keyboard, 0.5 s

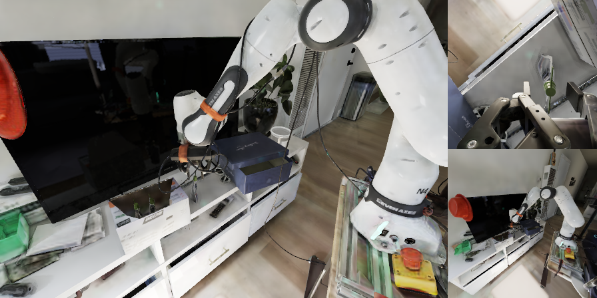R -100 555 663, 3 100 0, -100 3 -4, 51. Camera 682, 2 53 85, 100 -3 0

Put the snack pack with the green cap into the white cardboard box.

> f5 x1
